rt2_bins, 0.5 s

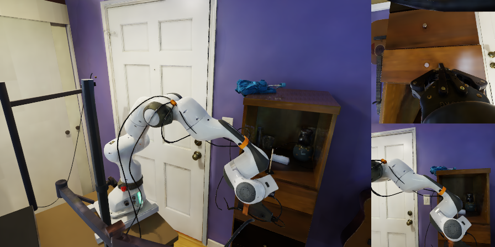R 453 -512 -441, 83 24 -50, -27 96 0, 0. Camera -383 -922 184, 61 73 -31, 77 -64 0

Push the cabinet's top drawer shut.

0 128 128 128 128 128 128 254
